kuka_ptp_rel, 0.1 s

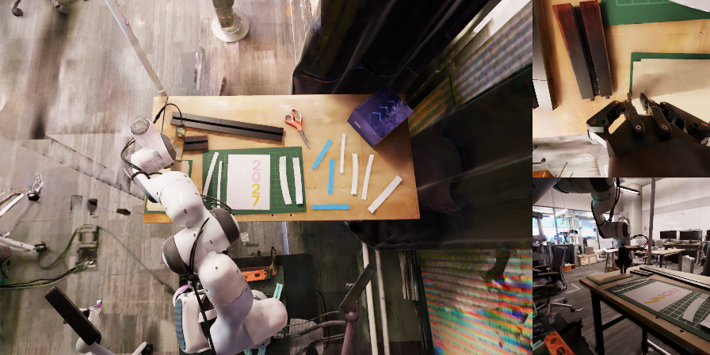R joints 22 46 9 -80 -7 123 -53, 628 354 19, -8 0 -100, -99 8 8, 20. Camera 225 -60 1308, 24 -1 -97, -3 -100 0

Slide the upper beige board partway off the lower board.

PTP_REL {A1 -0.01, A2 -0.05, A3 0.00, A4 -0.08, A5 0.01, A6 0.05, A7 0.00}
GRIP(20.3)
